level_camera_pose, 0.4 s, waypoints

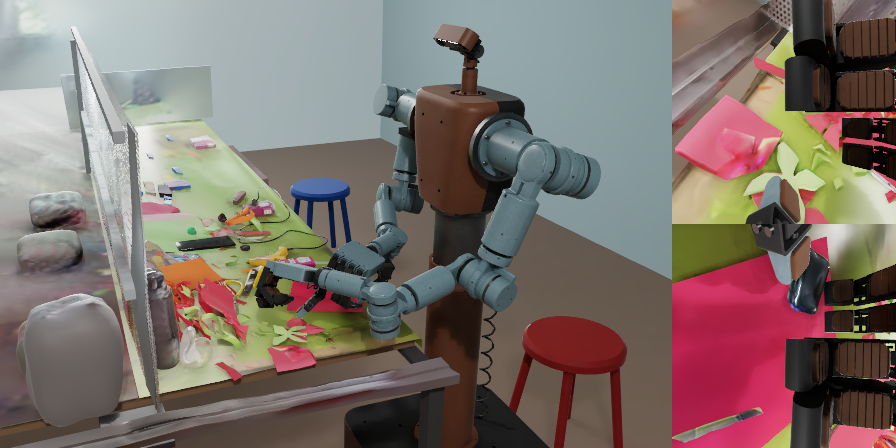R 38 829 1679, -21 98 1, 81 17 56, 31, tips -69 -76 105, -76 -116 113, -54 -129 112, -14 -82 62, 5 -92 53. L -117 755 1494, -20 96 -22, -96 -14 26, 62, tips -75 72 110, -85 144 115, -60 155 113, -12 82 61, 8 92 53. Camera 842, 0 34 94, 100 0 0
R510707670479598501581517556031t500500500i500500500m500500500r500500500l500500500 L471689624480596478404486526062t500500500i500500500m500500500r500500500l500500500

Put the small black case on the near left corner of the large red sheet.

R510706670478598501581517557053t497505505i494486504m494485503l500500499 L471689624480596478404486526061t500499500i500501500
